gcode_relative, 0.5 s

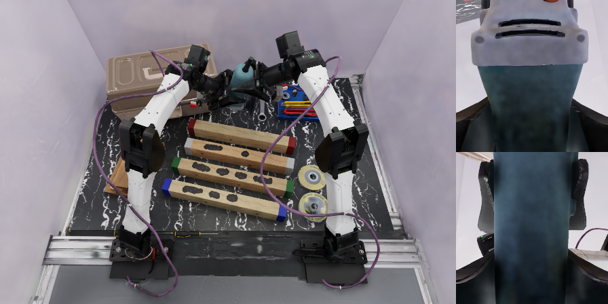R 447 1 310, 14 82 -56, -97 -1 -25, 55. L 462 -15 243, 17 -75 -65, 97 1 24, 59. Camera -179 11 947, 51 2 -86, 1 -100 -2

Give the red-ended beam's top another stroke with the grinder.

T1 G91 G1 X-0.1 Y-0.7 Z-1.0 A0.0 B0.0 C0.0 S14.2
T2 G91 G1 X-0.8 Y-0.2 Z-0.7 A0.0 B0.1 C0.3 S18.3
